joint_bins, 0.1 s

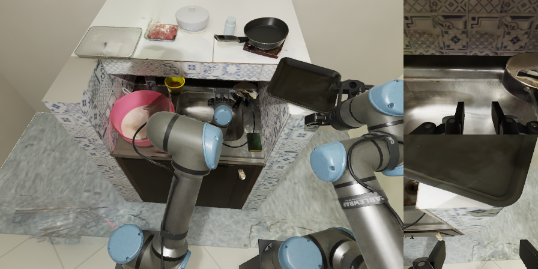R joints -73 -55 -111 -78 82 16, 378 -344 417, 47 -2 -88, -2 -100 2, 88. L joints -107 -132 -98 15 105 -12, 752 -18 120, 85 0 -53, 2 -100 2, 36. Camera -106 32 1018, 57 3 -82, 7 -100 1

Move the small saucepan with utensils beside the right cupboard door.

128 128 128 128 128 128 255 129 124 131 132 128 128 104
